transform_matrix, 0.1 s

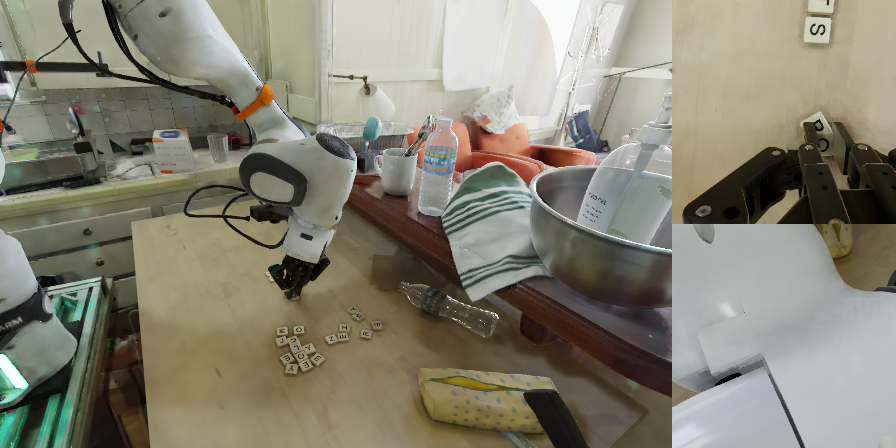R 468 -44 17, -16 26 -95, 98 19 -11, 17. Camera 300 -608 472, 38 81 -45, 91 -42 1
matrix: -0.152 0.976 -0.158 0.468 0.947 0.189 0.259 -0.044 0.282 -0.110 -0.953 0.017; gripper: 0.017

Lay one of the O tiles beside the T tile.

matrix: -0.151 0.976 -0.159 0.469 0.947 0.189 0.258 -0.043 0.282 -0.112 -0.953 0.025; gripper: 0.000
